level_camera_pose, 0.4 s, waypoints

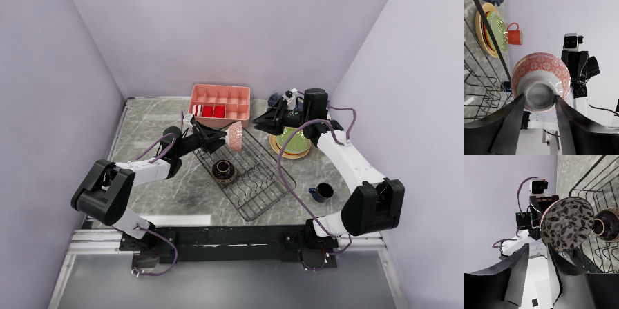R 100 553 461, -89 27 38, 29 96 -1, 28. L -23 629 453, 84 2 54, 1 -100 3, 47. Camera 857, 2 86 51, 100 -2 0
R525638365411527538529596499028 L494657363584502554501400503047

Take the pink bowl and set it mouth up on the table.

R525638365411527538529596499030 L494656364584501554500400502003
